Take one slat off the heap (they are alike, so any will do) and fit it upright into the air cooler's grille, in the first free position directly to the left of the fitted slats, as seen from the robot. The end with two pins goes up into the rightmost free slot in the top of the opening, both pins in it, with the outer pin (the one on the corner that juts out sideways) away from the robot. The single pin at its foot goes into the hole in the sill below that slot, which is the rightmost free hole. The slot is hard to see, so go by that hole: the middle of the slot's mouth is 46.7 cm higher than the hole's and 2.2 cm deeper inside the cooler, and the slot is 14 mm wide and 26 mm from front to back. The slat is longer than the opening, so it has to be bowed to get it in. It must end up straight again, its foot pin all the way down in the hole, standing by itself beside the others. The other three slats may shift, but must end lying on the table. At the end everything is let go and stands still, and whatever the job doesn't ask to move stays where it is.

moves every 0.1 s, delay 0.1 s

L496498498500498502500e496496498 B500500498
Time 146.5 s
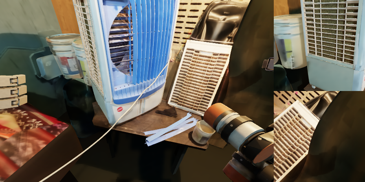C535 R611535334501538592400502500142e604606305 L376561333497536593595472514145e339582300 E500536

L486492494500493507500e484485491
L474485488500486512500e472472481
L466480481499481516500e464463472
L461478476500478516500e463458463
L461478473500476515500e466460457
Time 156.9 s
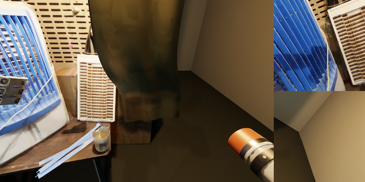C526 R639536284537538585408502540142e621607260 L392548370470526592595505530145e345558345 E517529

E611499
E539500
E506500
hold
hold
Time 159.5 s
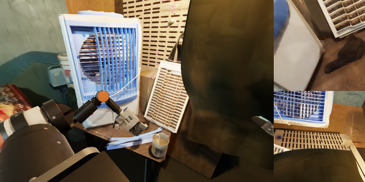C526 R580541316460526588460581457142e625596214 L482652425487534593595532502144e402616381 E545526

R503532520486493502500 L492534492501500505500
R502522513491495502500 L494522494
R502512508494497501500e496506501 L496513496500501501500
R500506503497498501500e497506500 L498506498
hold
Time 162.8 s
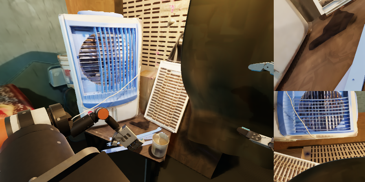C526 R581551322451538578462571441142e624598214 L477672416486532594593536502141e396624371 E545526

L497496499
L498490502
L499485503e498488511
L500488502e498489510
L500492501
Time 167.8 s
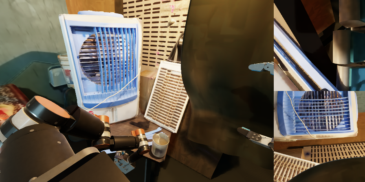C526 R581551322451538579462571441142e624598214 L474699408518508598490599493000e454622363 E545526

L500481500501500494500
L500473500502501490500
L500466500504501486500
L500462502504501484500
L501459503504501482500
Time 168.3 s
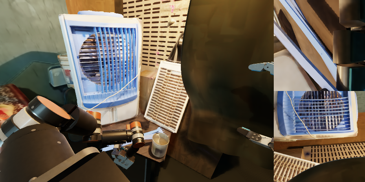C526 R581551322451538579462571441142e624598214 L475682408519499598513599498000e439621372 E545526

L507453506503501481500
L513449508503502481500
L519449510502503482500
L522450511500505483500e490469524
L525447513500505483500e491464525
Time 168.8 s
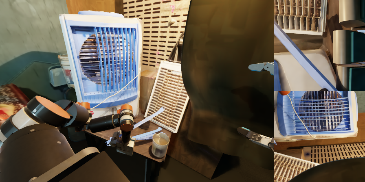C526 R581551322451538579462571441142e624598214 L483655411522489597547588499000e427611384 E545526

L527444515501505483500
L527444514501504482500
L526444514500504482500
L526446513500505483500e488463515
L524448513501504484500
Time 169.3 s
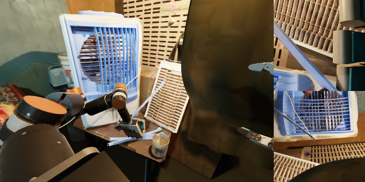C526 R581551322451538579462571441142e624598214 L498625418527481595573568493000e423595393 E545526

L525447514500504483500
L526445514500505482500
L525447513500504483500
L524450512500504483500
L525448512500504483500e500489503
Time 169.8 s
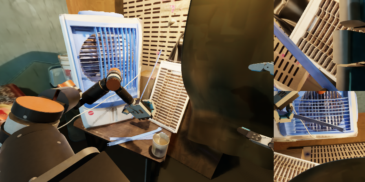C526 R581551322451538579462571441142e624598214 L513596424528472592590540485000e421585396 E545526

L525446513499504483500
L522453511499504485500
L518463509500503487500
L513474506500502491500
L508484504499501495500
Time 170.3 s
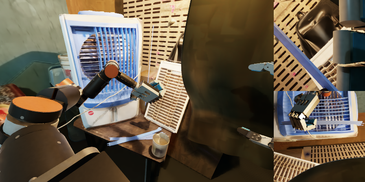C526 R581551322451538579462571441142e624598214 L523574429526466590596516478000e423582397 E545526

L504491503e508504499
L501497501e505505499
hold
hold
hold
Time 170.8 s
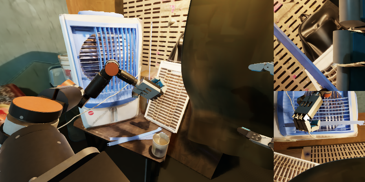C526 R581551322451538579462571441142e624598215 L524571430526465590597514478000e424583397 E545526

B501500506
B503501512
B505502517
B506502520
B508503522
B508503523
B508503523
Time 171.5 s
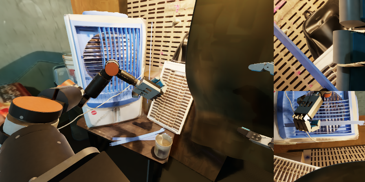C526 R581551322451538579462571441142e624598214 L525571430526465590597514478000e425583397 E545526

B508502523
B508502523
B509502523
B509502523
B509502523
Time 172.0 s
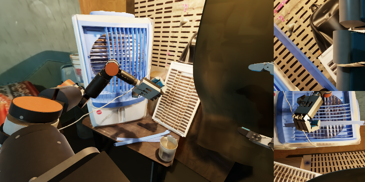C526 R581551322451538579462571441142e624598214 L525571430526465590597514478000e425583397 E545526

B509502523
B508503523
B508503523
B508503523
B508503524
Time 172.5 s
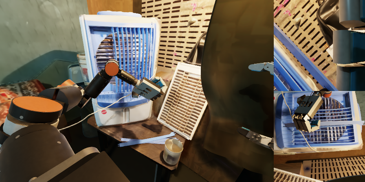C526 R581551322451538579462571441142e624598214 L525571430526465590597514478000e425583397 E545526

B509502524
B509502523
B509502523
B508502523
B508502523
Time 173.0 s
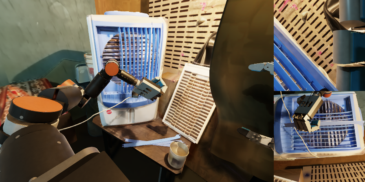C526 R581551322451538579462571441142e624598214 L525571430526465590597514478000e425583397 E545526

B508502523
B509502523
B509502523
B509502524
B508502524
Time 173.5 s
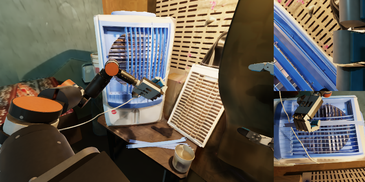C526 R581551322451538579462571441142e624598214 L525571430526465590597514478000e425583397 E545526

B508502523
B508502523
B508503523
B509503523
B509503524
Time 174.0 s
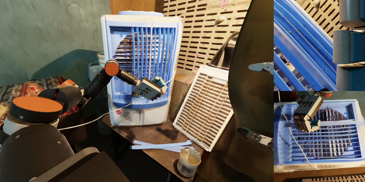C526 R581551322451538579462571441142e624598214 L525571430526465590597514478000e425583397 E545526

B508503524
B508503523
B508503523
B508503523
B508503523
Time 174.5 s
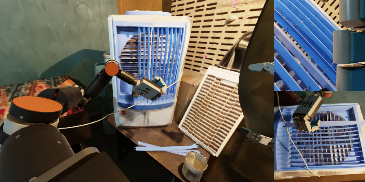C526 R581551322451538579462571441142e624598214 L525571430526465590597514478000e425583397 E545526

B508503523
B508504523
B508504523
B508504523
B508504524
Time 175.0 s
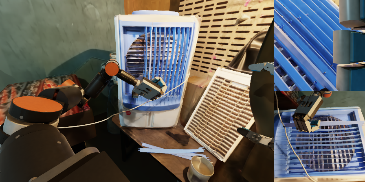C526 R581551322451538579462571441142e624598214 L525571430526465590597514478000e425583397 E545526

B508504524
B508504524
B508504523
B508504523
B506503518
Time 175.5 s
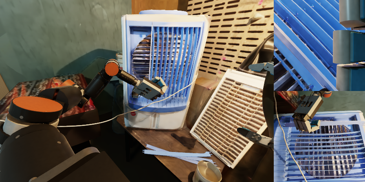C526 R581551322451538579462571441142e624598214 L525571430526465590597514478000e426583397 E545526

B504503512
B503502507
hold
hold
hold
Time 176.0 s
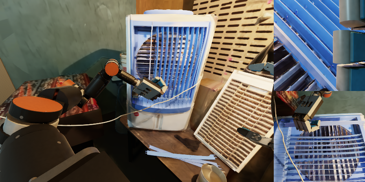C526 R581551322451538579462571441142e624598214 L525571430526465590597514478000e425583397 E545526

hold
L500502502
L500503503
L500506506499500500500
L501509509498499500500
L501510512497499500500
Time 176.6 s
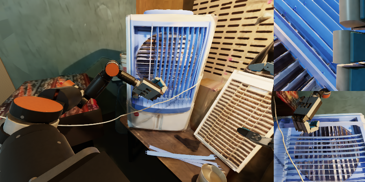C526 R581551322451538579462571441142e624598214 L525574433525467591597513478000e425584397 E545526

L501509515496499500500
L501506515496499500500e508506499
L501503514e509505499
L501502511498500500500
L500502509497500501500
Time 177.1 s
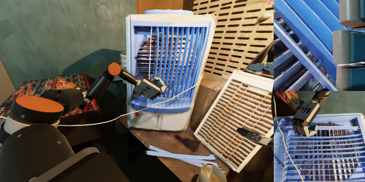C526 R581551322451538579462571441142e624598214 L525577440524472593597512478000e428586396 E545526

L500500507
L500500504
hold
Le503504499
Le503504499
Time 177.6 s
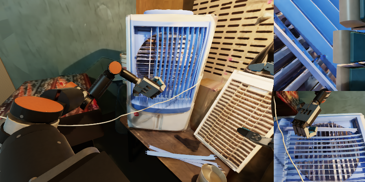C526 R581551322451538579462571441142e624598214 L525577443525473593597513478000e429586396 E545526

hold
hold
hold
hold
hold
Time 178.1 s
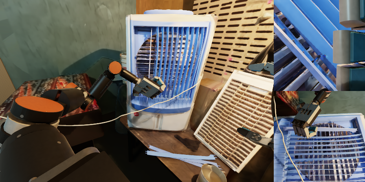C526 R581551322451538579462571441142e624598214 L525577442525473593597513478000e429586396 E545526

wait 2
L500499500
hold
L501498500
L501496500500500499500
L500495500
L500494500
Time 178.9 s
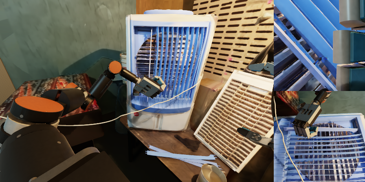C526 R581551322451538579462571441142e624598214 L525575442525473593597512478000e430586396 E545526

L500493501e508501499
L499493501499499499500e509502499
L497493500498499497500
L495493501499500496500
L491494502499499493500
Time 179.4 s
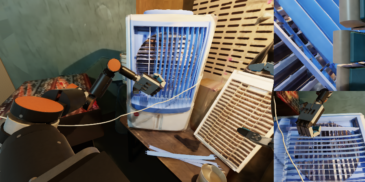C526 R581551322451538579462571441142e624598214 L524572443523474594597508479000e430587396 E545526

L488495502498499491500
L488496503498499492500
L488496504498499493500
L489495505499499493500
L490495506500499493500
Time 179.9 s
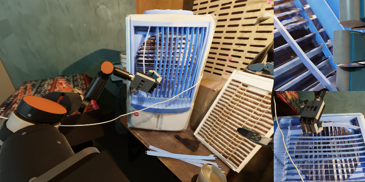C526 R581551322451538579462571441142e624598214 L518568445517473595598491481000e423592396 E545526

L493497506500500495500
L495499507501500497500
L496499509502501497500
L498500510502501498500
L499501510502501499500
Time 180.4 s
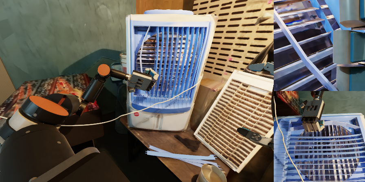C526 R581551322451538579462571441142e624598214 L515567449515470594597485479000e420595395 E545526

L500500509503502499500
L500500509502501499500
L500500508502501499500
L500500505
L500500503501501499500
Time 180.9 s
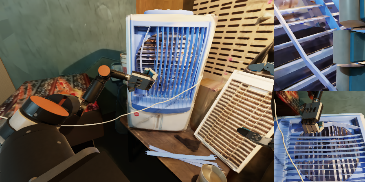C526 R581551322451538579462571441142e624598214 L515567453517465592596485476000e420596395 E545526

hold
hold
hold
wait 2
L501500501
L502501501
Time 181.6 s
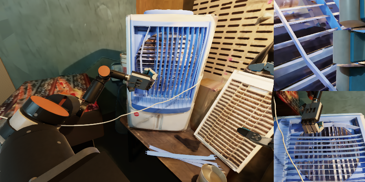C526 R581551322451538579462571441142e624598214 L516567454518464592596484475000e420596395 E545526

L502501500500500501500
L502502500
L502502500501500501500
L503503500501500502500
L504503499500500503500
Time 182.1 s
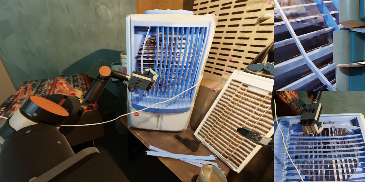C526 R581551322451538579462571441142e624598214 L517568454519464591596486475000e421596395 E545526

L504503499501500503500
L505502499501500503500
L504501499
L503500499501500502500
hold
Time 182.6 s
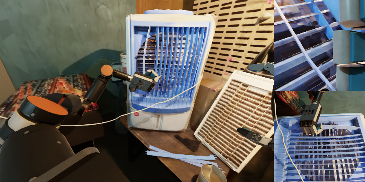C526 R581551322451538579462571441142e624598214 L519569453520464591597492475000e423595395 E545526

hold
hold
hold
L501500500500502500514
L502500499500504499507
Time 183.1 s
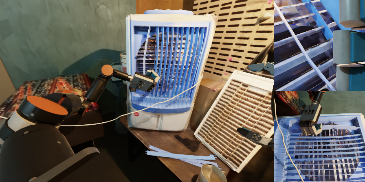C526 R581551322451538579462571441142e624598214 L519569453522463590596492474005e423594395 E545526

L505499496501507499500
L508499493502511499500
L508499491501512499506
L508498490501512499505
L506498492501509499500
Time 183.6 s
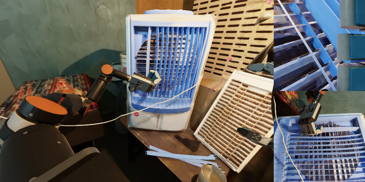C526 R581551322451538579462571441142e624598214 L523569449538460584589491455006e425594395 E545526

L504499494500505500500
L501499490
L497498486
L494499481500501500507
L492500476500501500507
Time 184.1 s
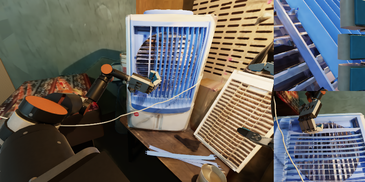C526 R581551322451538579462571441142e624598214 L522568442541461582587491452010e423594395 E545526

L492500477501500500515
L492500480501500500513
L496501489500501500506
L499501498
hold
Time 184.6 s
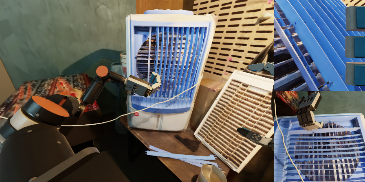C526 R581551322451538579462571441142e624598214 L519568434541460582587491452023e418597394 E545526

hold
hold
hold
hold
hold
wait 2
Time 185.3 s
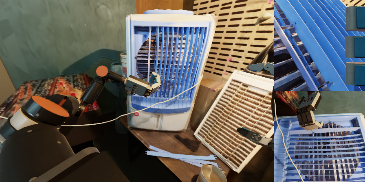C526 R581551322451538579462571441142e624598214 L519568434542460582587491451023e418597394 E545526

hold
hold
hold
hold
hold
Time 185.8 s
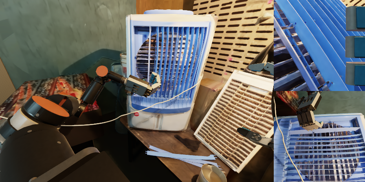C526 R581551322451538579462571441142e624598214 L519568434542460582587491451023e418597394 E545526

done
